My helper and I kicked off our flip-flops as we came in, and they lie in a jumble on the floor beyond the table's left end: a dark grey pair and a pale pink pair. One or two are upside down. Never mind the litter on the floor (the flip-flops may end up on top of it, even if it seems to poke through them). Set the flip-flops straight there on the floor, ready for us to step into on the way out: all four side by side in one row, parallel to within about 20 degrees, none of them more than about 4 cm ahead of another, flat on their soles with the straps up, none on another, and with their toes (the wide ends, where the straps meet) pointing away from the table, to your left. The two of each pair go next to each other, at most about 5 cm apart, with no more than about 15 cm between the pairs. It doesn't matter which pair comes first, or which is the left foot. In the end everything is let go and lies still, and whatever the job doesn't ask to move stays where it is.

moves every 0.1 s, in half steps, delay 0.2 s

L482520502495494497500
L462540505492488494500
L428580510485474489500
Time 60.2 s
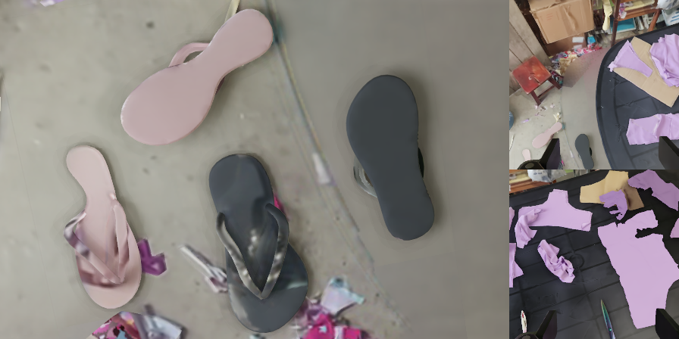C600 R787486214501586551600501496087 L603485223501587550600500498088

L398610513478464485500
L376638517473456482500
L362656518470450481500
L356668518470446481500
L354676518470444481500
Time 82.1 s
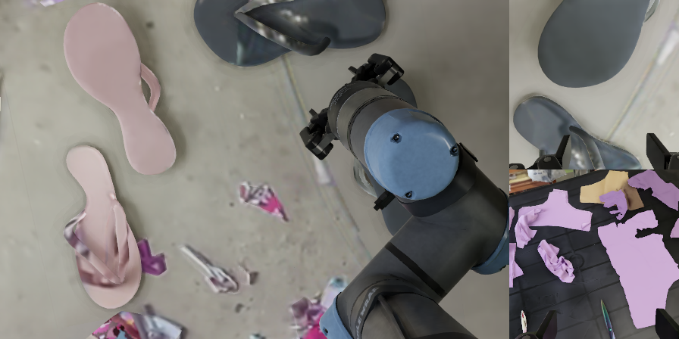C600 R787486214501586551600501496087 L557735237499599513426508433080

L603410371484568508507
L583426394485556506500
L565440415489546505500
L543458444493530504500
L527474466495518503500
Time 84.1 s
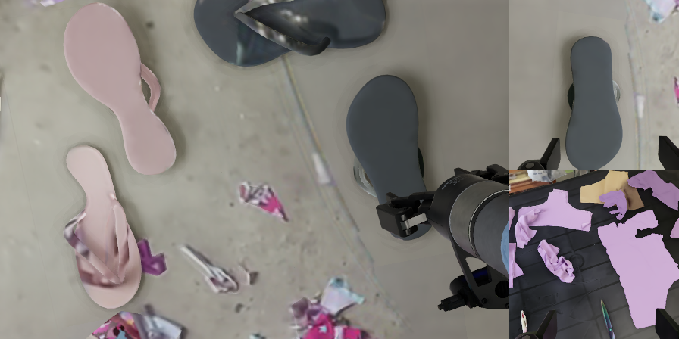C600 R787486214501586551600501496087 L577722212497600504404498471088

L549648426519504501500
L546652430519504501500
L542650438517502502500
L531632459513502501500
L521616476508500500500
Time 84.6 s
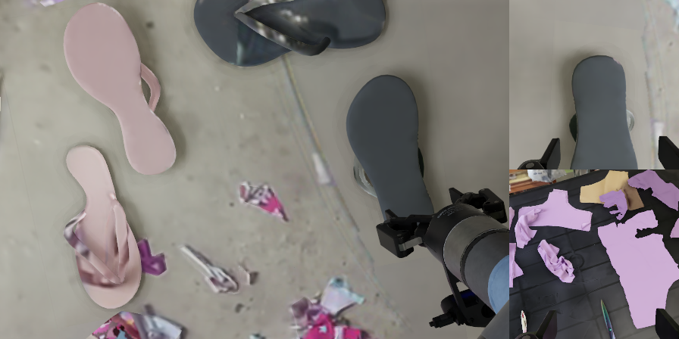C600 R787486214501586551600501496087 L582742203496599513404500473088

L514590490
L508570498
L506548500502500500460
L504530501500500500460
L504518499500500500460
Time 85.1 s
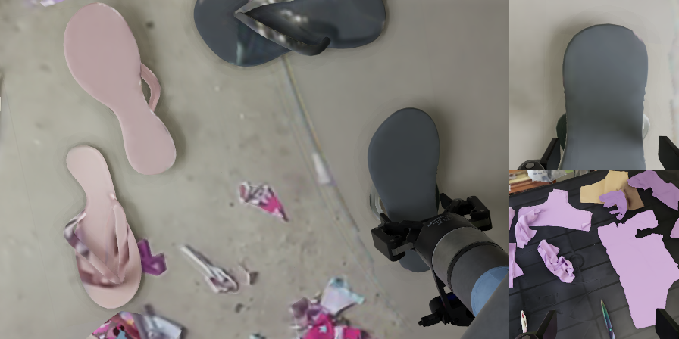C600 R787486214501586551600501496087 L585757200496599517404501473088

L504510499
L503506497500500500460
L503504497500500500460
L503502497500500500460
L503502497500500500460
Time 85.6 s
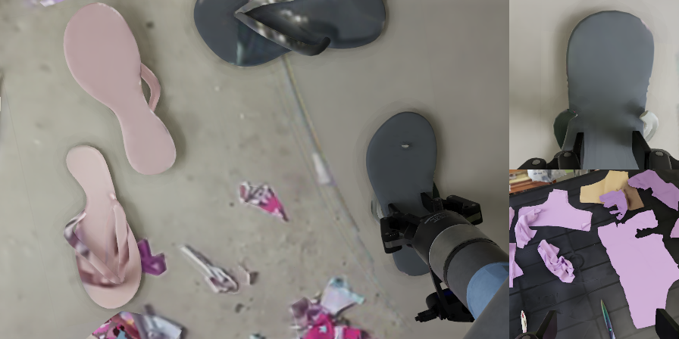C600 R787486214501586551600501496087 L585759201496598517404501473047

L502500500500500500466
L503496497500500500482
L503496497500500500492
L503496497500500500493
L501496498
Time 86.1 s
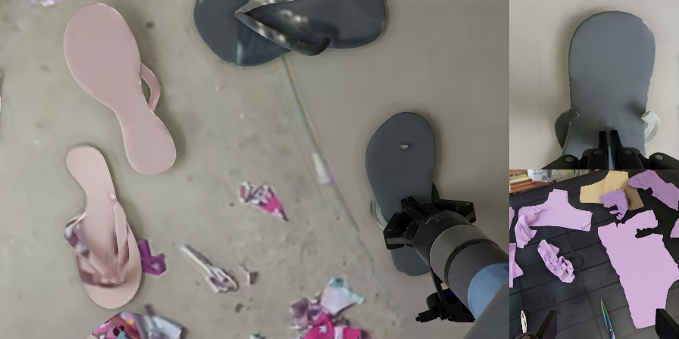C600 R787486214501586551600501496087 L585759201496598517404500473001

hold
hold
hold
hold
hold
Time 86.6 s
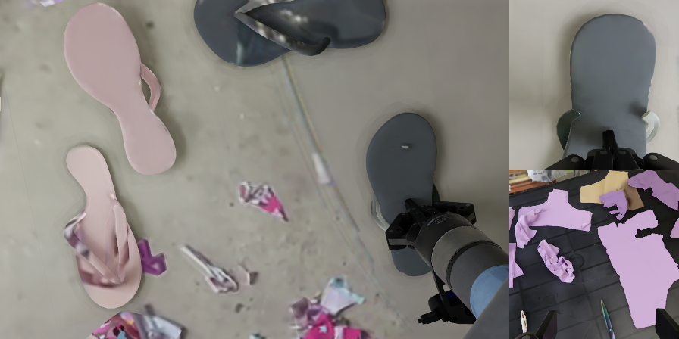C600 R787486214501586551600501496087 L585758200496598517404500473000

hold
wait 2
L499482502500500500514
L499464502500500500512
L502434491493504498540
L505408480487506497540
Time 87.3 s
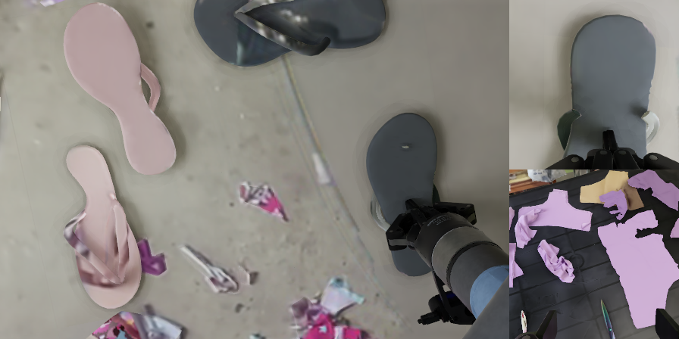C600 R787486214501586551600501496087 L585757200496598517404501473000

L513392453471514493540
L517384430458520488540
L520400423453522487540
L520416423455522487540
L516444442466516490536
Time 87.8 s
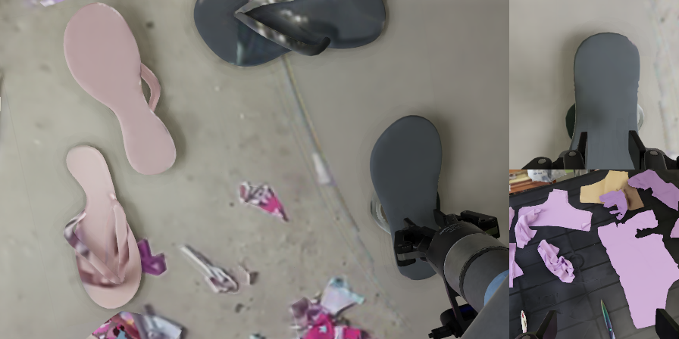C600 R787486214501586551600501496087 L586743195500600505402501478051

L511464462478510493535
L507480478489506497521
L503490489494504500508
L503496495
hold
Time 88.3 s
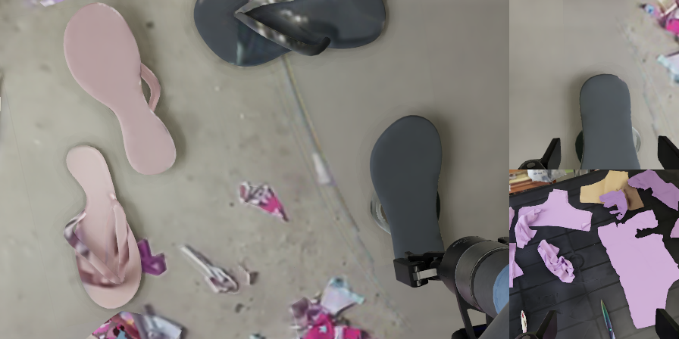C600 R787486214501586551600501496087 L588736188504599491401503485088

hold
hold
hold
hold
hold
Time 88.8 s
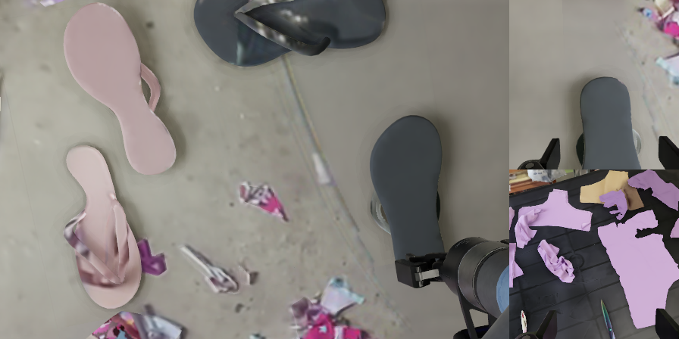C600 R787486214501586551600501496087 L588736188504599490401502486088

L499524496
L500546494
L503582489
L508608483
L508614483
L509610485
L507590488
L506572490
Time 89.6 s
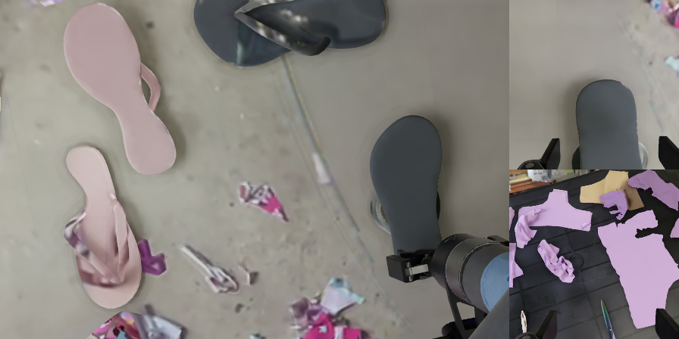C600 R787486214501586551600501496087 L589749186504599490401502485088

L504548493500500498460
L504532493500500498460
L503518495500500498460
L503510497
L503506497500502498460
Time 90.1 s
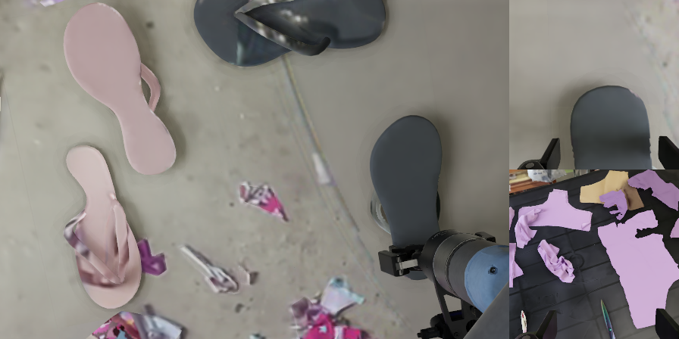C600 R787486214501586551600501496087 L589758185504599490401502485072

L503504497500502498460
L503502497500502498460
L503502497500500500460
hold
hold
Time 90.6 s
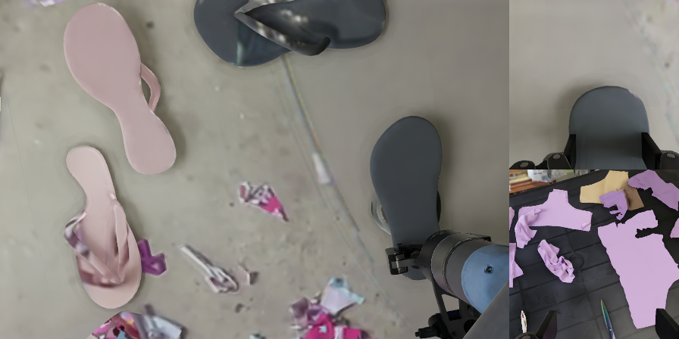C600 R787486214501586551600501496087 L589758185505599490401503486060

hold
hold
hold
hold
L495482505
